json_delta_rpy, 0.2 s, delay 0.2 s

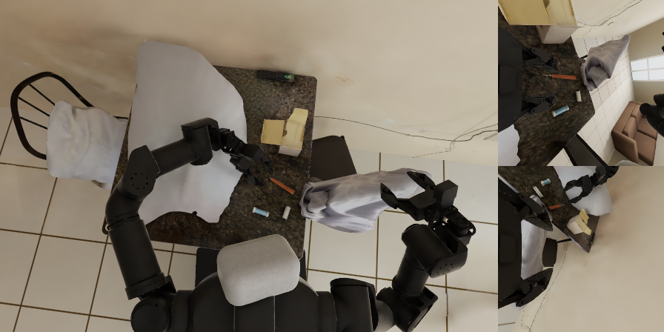R 375 -438 241, 74 33 -59, 39 -92 -3, 92. L 407 -51 76, -37 -60 -71, -85 52 0, 50. Camera 131 11 1278, 26 0 -97, 1 -100 0

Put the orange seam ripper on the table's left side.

{"left": {"position": {"x": 0.2, "y": -0.9, "z": -0.3}, "rotation": {"roll": 0.0, "pitch": 0.0, "yaw": -0.2}}}
